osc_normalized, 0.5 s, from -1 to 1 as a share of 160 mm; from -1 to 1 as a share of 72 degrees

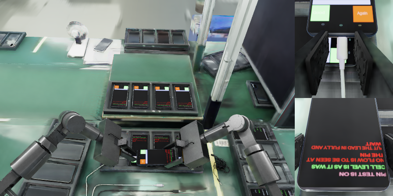R 546 -63 52, 0 70 -72, 100 1 1, 74. L 545 80 55, 0 -69 -72, -100 -1 0, 23. Camera 23 47 914, 71 -2 -71, 0 -100 3

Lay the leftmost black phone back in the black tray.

[0.000, 0.000, 0.000, 0.000, 0.000, 0.000, -0.31, 0.000, -0.119, 0.107, 0.133, 0.004, 0.005, -0.36]
